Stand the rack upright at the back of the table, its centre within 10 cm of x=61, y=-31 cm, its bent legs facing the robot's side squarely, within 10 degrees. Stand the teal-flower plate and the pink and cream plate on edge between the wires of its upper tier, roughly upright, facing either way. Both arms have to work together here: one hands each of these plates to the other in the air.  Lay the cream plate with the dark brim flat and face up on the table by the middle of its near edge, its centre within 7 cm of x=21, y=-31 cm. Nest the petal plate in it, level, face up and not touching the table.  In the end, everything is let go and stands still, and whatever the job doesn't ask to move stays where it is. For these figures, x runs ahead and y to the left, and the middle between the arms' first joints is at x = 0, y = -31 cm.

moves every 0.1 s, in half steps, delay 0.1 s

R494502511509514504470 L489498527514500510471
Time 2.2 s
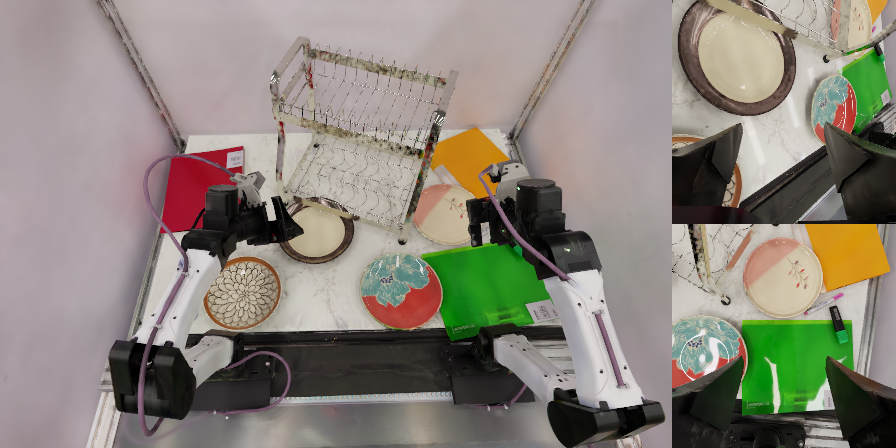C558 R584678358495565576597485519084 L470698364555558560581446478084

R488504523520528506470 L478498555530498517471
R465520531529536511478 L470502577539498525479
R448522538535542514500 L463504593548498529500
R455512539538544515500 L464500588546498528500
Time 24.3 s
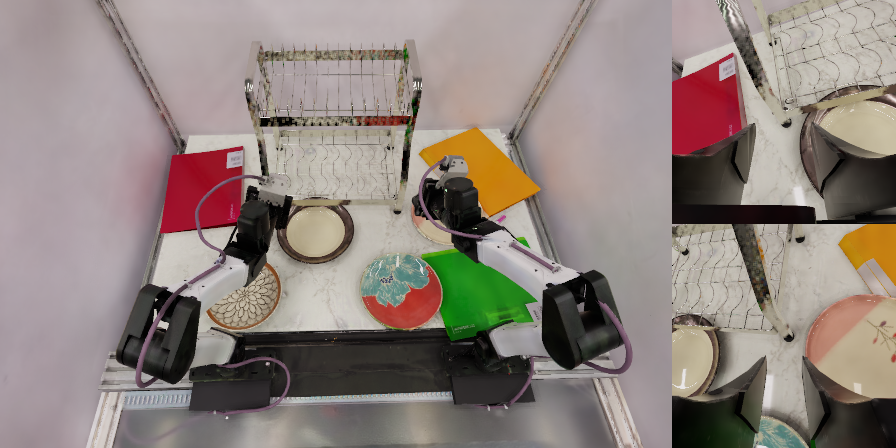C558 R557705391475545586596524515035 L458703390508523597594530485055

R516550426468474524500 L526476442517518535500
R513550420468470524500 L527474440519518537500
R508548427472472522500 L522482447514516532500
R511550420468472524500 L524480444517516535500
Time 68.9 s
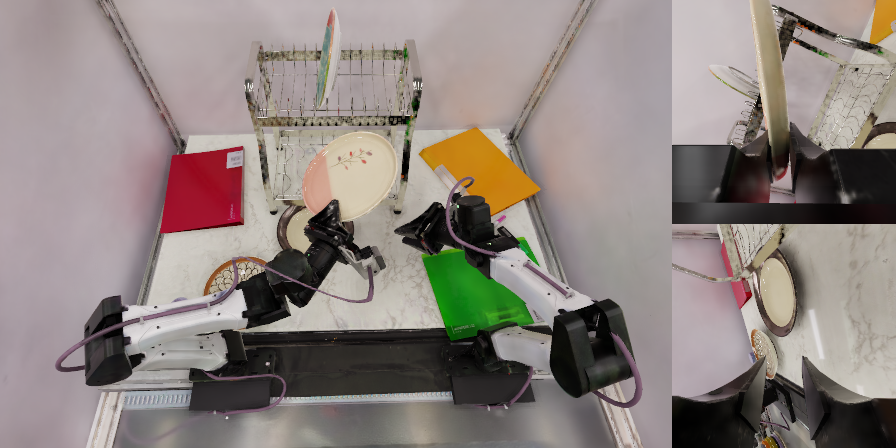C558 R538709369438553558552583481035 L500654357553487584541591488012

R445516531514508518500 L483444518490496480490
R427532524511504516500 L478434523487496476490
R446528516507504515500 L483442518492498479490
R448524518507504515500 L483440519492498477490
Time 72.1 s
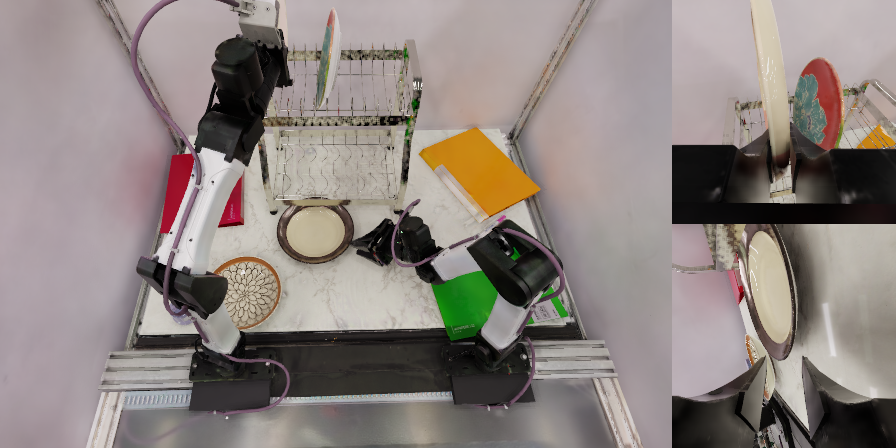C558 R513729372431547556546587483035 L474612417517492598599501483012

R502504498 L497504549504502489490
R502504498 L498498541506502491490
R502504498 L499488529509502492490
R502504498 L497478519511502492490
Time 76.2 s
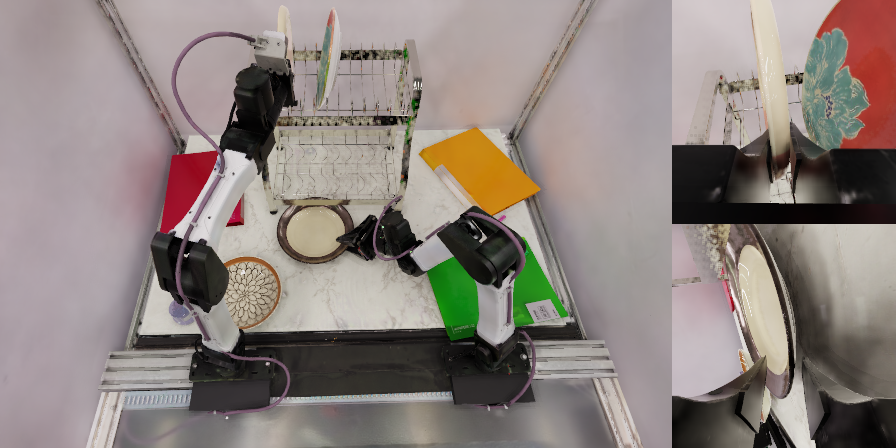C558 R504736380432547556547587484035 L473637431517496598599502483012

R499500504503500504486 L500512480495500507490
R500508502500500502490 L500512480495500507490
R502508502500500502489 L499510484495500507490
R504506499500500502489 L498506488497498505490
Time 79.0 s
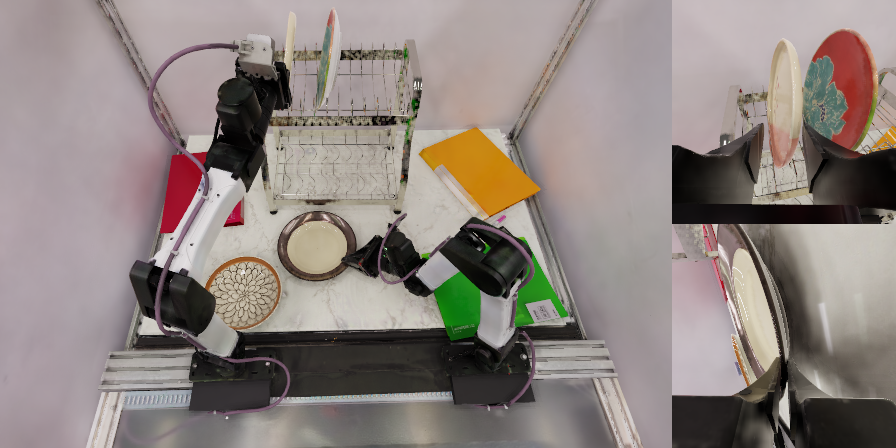C558 R507738365434551555549585480006 L468625416515484598599503485039

R500434459500476500495 L492628469461494520500
R503420461503470507495 L492644469456492525500
R499426472506474511495 L495652487454494523500
R494424481509476515495 L497644493454494523500
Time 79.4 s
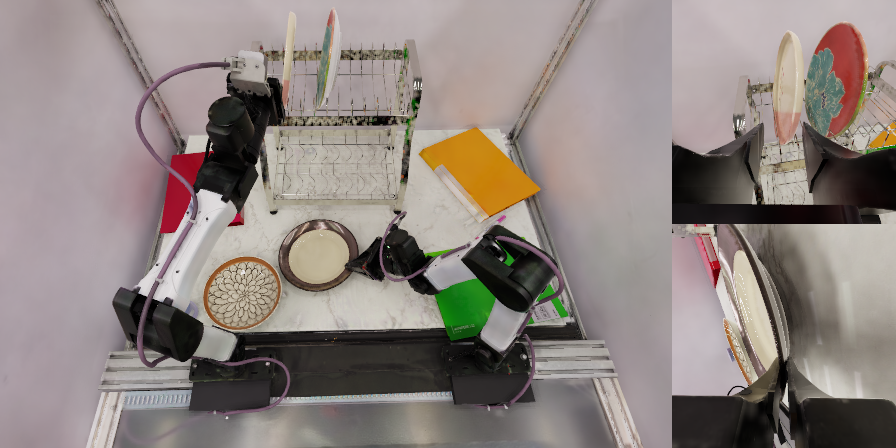C558 R510734359431556546555582482006 L466628406513487598599505488039

R509434484507476517495 L498648488452492526500
R506438489507480517495 L502648498452494526500
R523438479508474519495 L503666483446492529500
R504438487510478519495 L501646496452494526500
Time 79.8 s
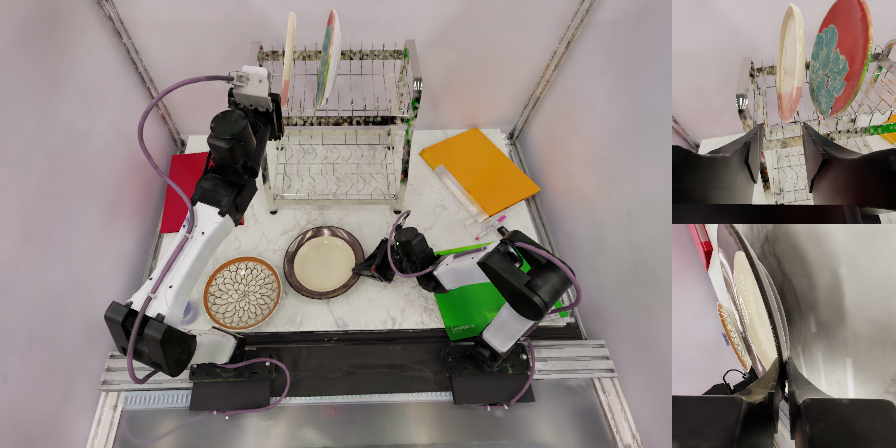C558 R514733356429558540557581484006 L465632402510492599599508491039

R515440475508470521495 L499660482449492530500
R527442472508466521495 L496666470445490533500
R520442476508468521495 L498656478449492530500
R527444472508466519495 L496660470447490533500
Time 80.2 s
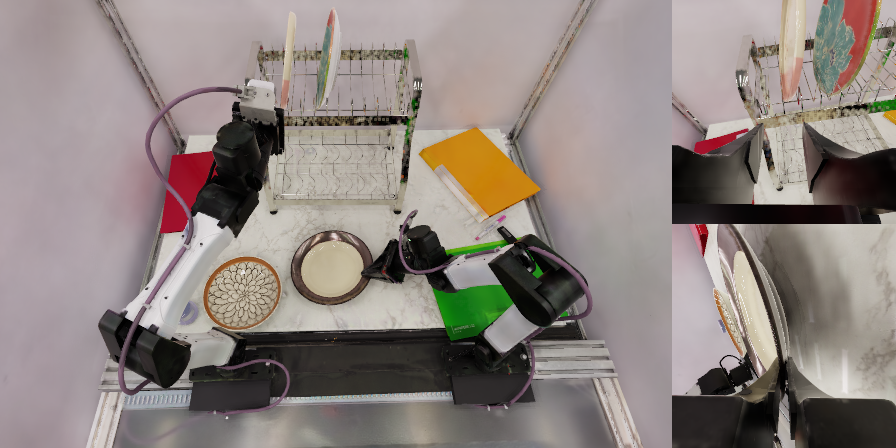C558 R522733354425557534556582487006 L465639396507501600599513493039

R530446466508462519495 L491662465448488535500
R520448466508464519495 L495658474449490532500
R526450477510468520495 L493660465447488533500
R528450485512470522495 L490658459446486535500
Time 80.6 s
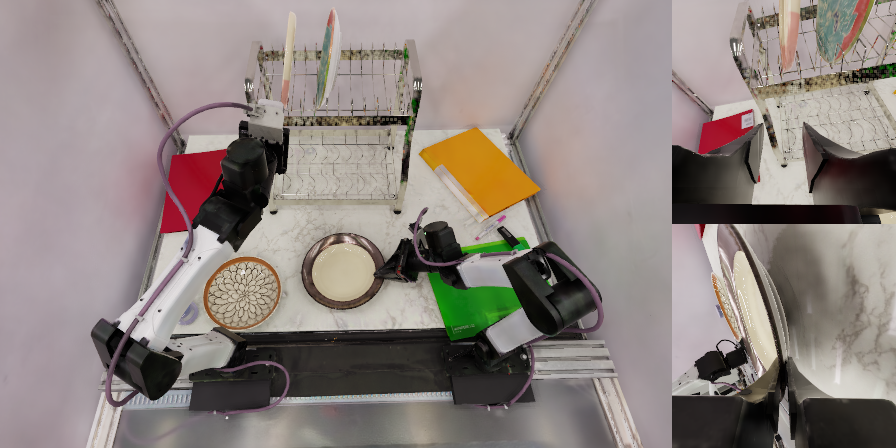C558 R528731353422555528556583493006 L464646390503508600598518496039

R517452484510474520495 L494650467449490532500
R523450492512476522495 L490654457447488533500
R511470484508476519495 L485656452448486535500
R502470477506476519495 L488646460451488530500
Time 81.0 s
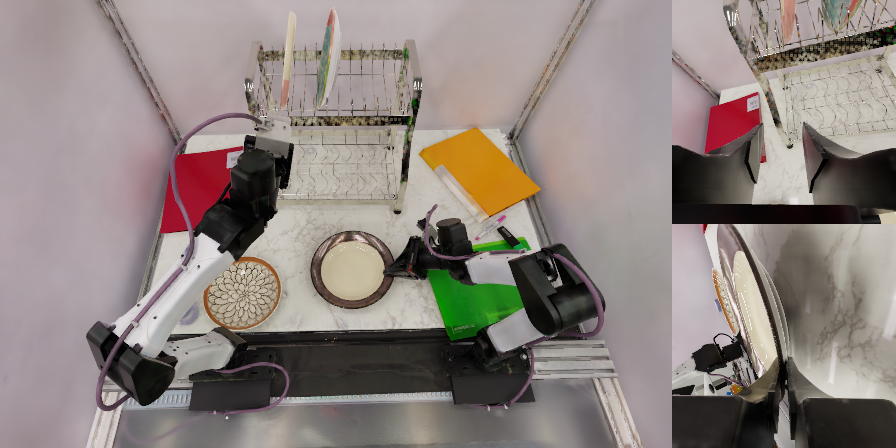C558 R534730354419553527554584500006 L464654384498517598597525498039

R497490476499480516495 L489650451449488532500
R497508472495482515495 L484650446450486534500
R495504474493484516495 L485638452453488533500
R493490483495486517495 L483642444452488536500
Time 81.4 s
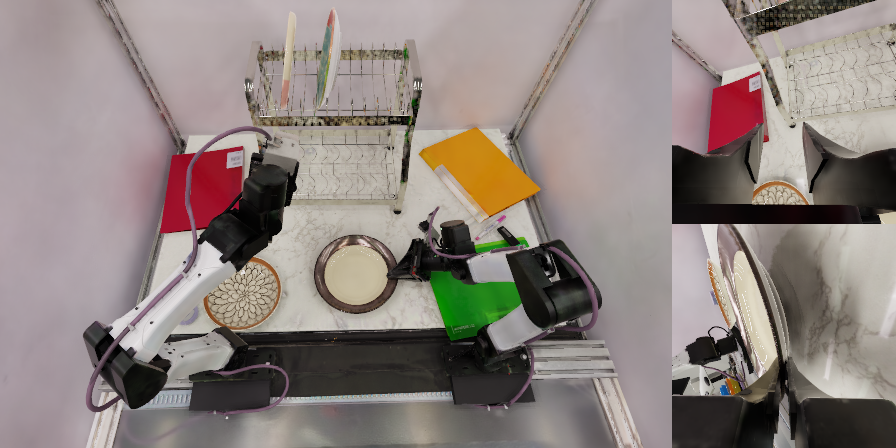C558 R536736352419554524556583499006 L465663377495526596595530497039

R486470490499488518495 L478642439450484538500
R484466493499490518495 L478652427447484541500
R484466491499490516495 L476634439452486538500
R486468490499490516495 L470636437453484542500
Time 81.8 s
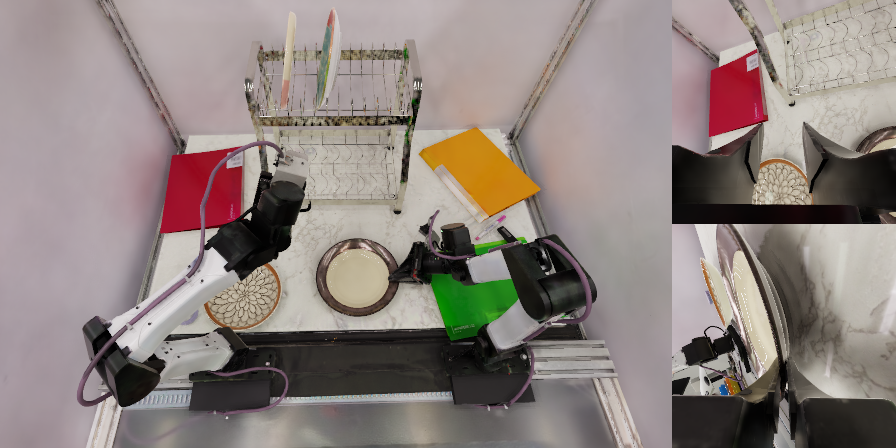C558 R536736352419554524555583499005 L466672370491535593594534496039

R486468489497490517495 L466636431453484544500
R486468489497490517495 L471642422450484546500
R486468489497490517495 L468626437456486545500
R486470490499490516495 L463626436456484547500
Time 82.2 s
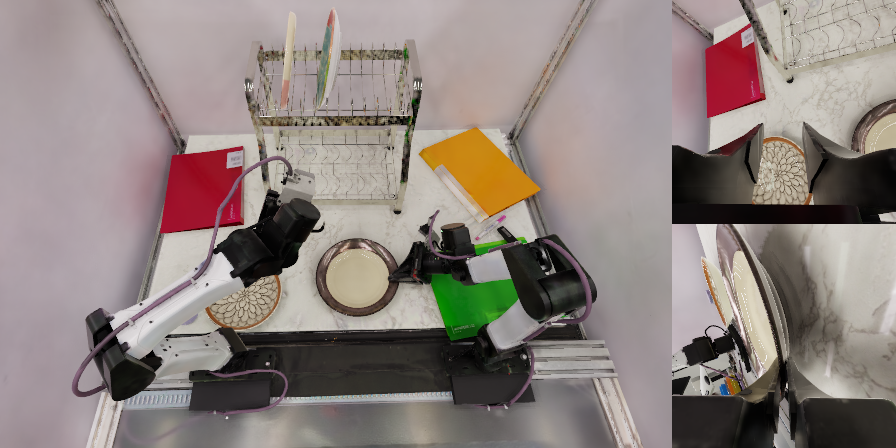C558 R536736352418553523554584500005 L467681362487544589592538495039

R489472494499492515495 L460626428456484549500
R491478498500494510495 L462628420455484551500
R494484499501496506495 L459632414452484556500
R496488503 L452628411452484556500
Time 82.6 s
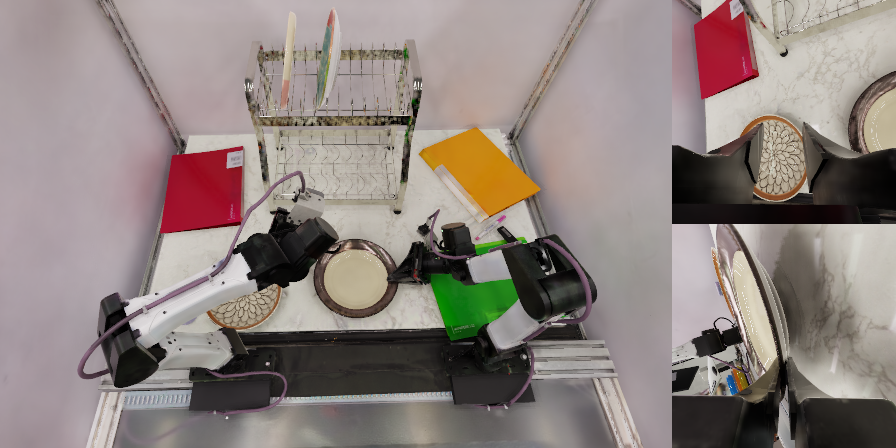C558 R535733350415548519549587500006 L470691354482553583590543491039

R497492505 L448622408452484556500
R499496504 L443598423461486552500
R499500504 L442594421461484552500
L439594416460484555500
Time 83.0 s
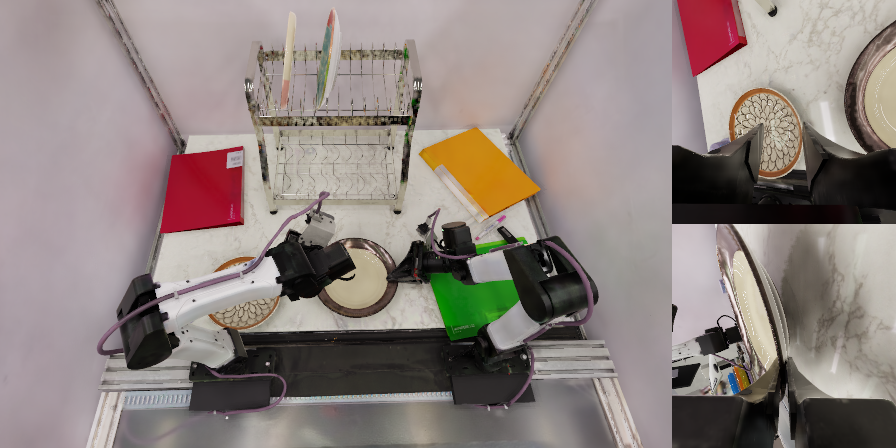C558 R535732351414547520548588501006 L471702346476561575587549489039

L440602408456486559500
L435602405455486564500
L430588410459486563500
L427572418463486560500
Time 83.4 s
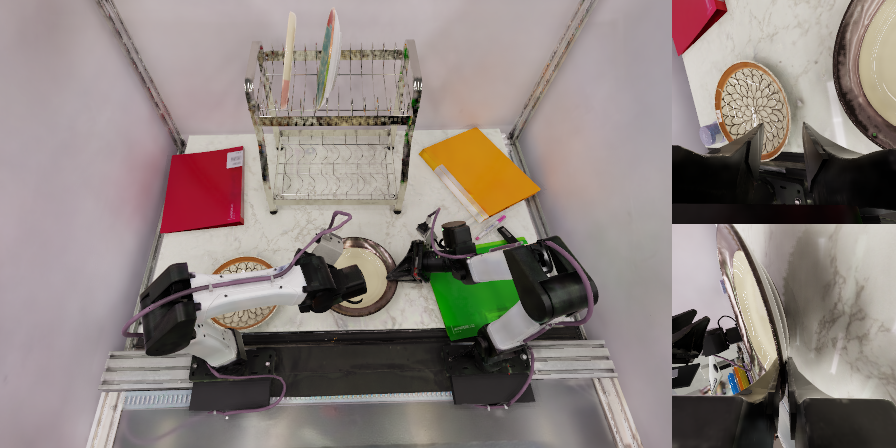C558 R535732351414547520548588502005 L473715337469568566582554483039

L423556427469486559500
L421540440474488556500
L418532446476490557500
L418526453478494557500
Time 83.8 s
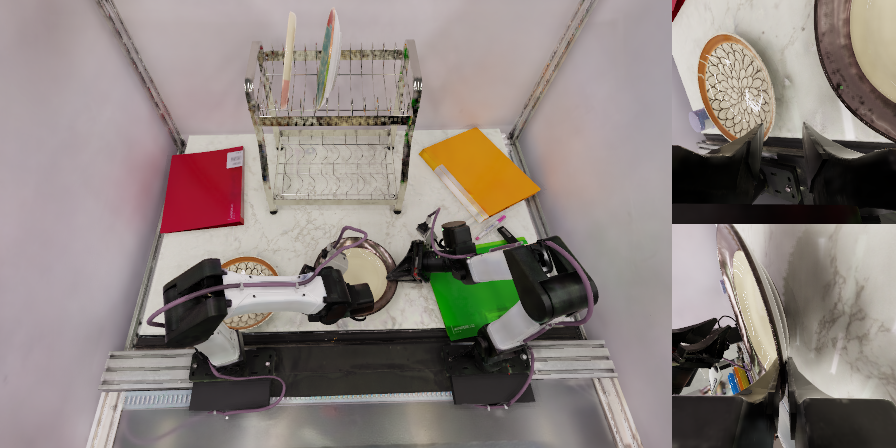C558 R535732351414547520548588502005 L474722331465571560580556481039

L416522457479494559500
L415518459481496559500
L418516463483496558500
L418514463483496558500
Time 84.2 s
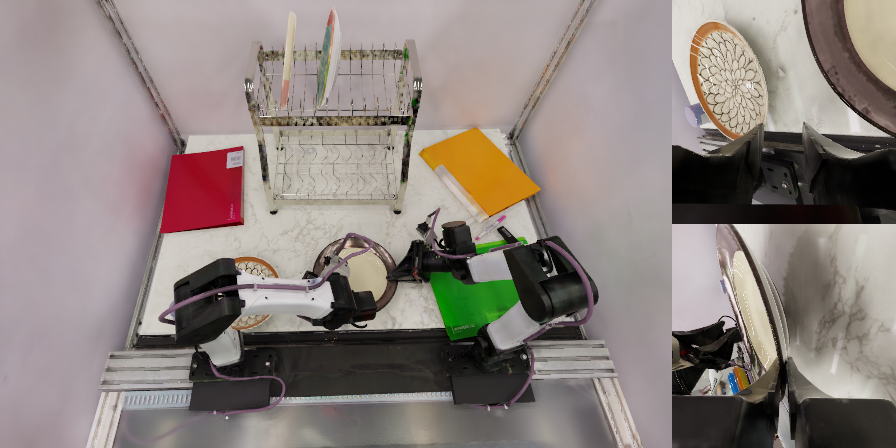C558 R535732351414547520548588502005 L474725328462572558578559478039

L418512463483496558500
L416508467484496556500
L417502471486496554500
L416498475487496551500
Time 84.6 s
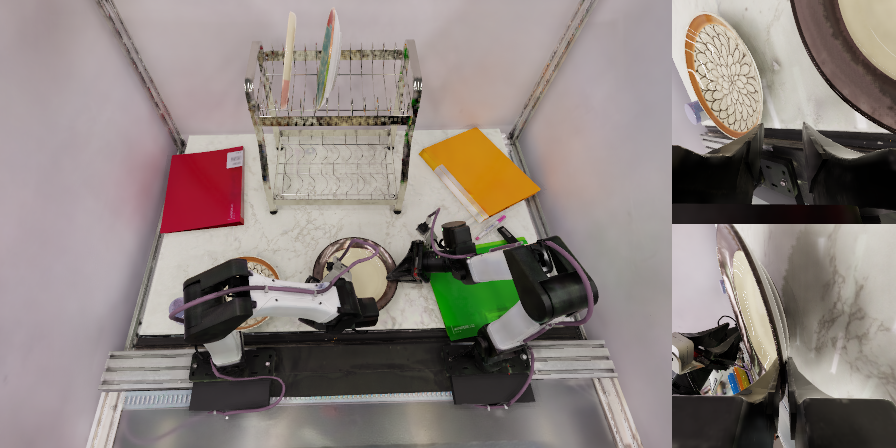C558 R535732351414547520549587501005 L474728326460572556576561476039

L416496477489496551500
L416496477489496551500
L419496479489496551500
L423492480489496549500
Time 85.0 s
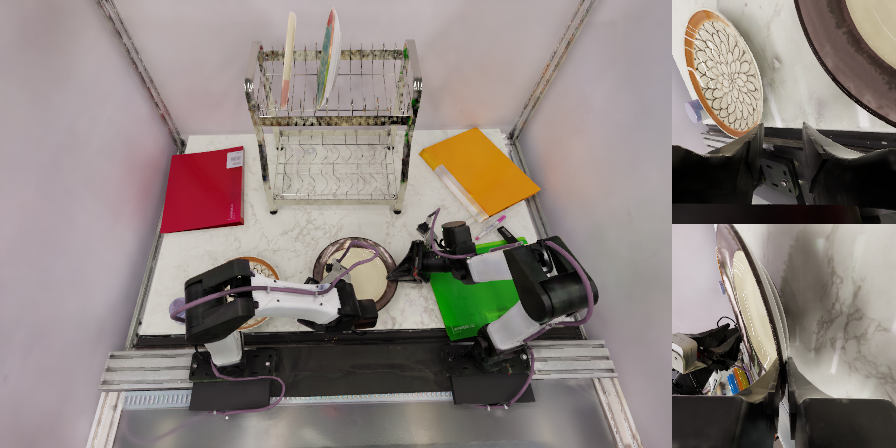C558 R535732351414548520549587501005 L472729325456571555573564476039

L434482484491496540500
L447476488494498532500
L457474490495498525500
L466476492496500521500
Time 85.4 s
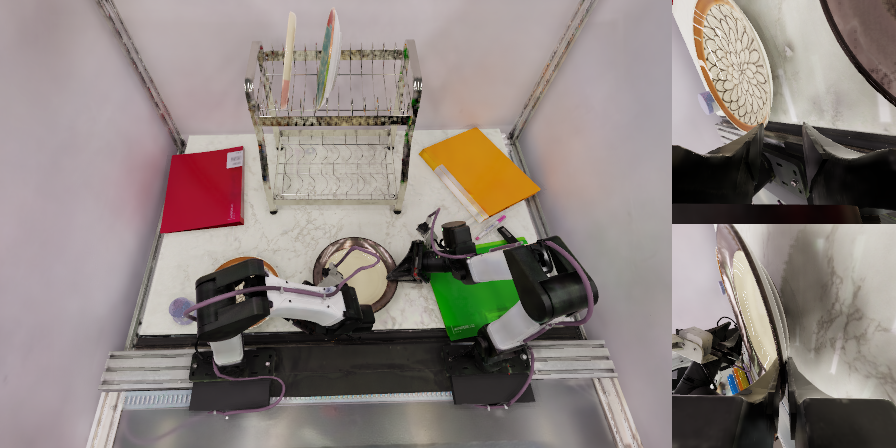C558 R535732351414548520549587501006 L467730324448567553567570476039

L473480495495500517500
L479484496496500513500
L487490498498500509500
L494494499
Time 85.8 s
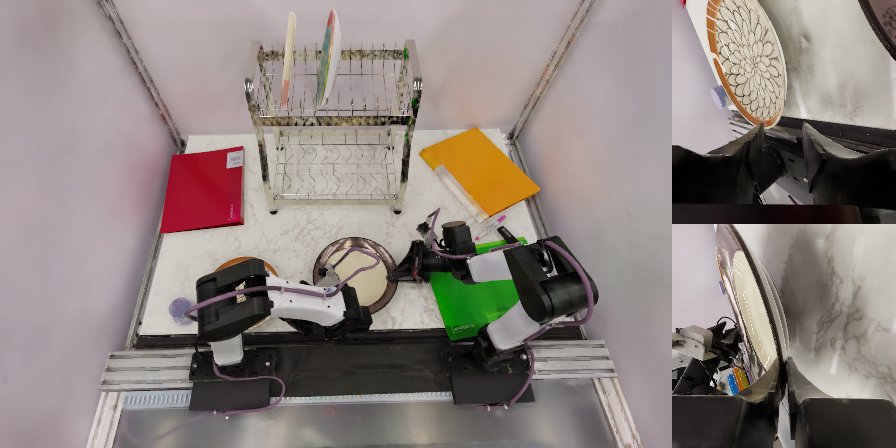C558 R535732351414548520549587501006 L464727323444564552562574475039

hold
hold
hold
L504502501
